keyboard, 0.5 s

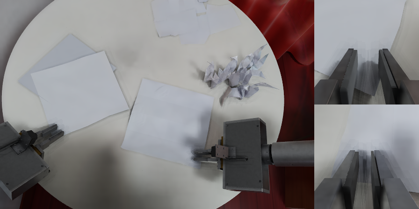R 142 597 97, -71 70 8, 11 0 99, 10. L -219 597 153, 59 48 64, 74 -1 -67, 17. Camera 615, 6 93 36, 100 -6 0

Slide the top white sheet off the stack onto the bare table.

R> a2 r15 w6 k2 e3 l1 x1 L> d15 r15 w3 i1 x2
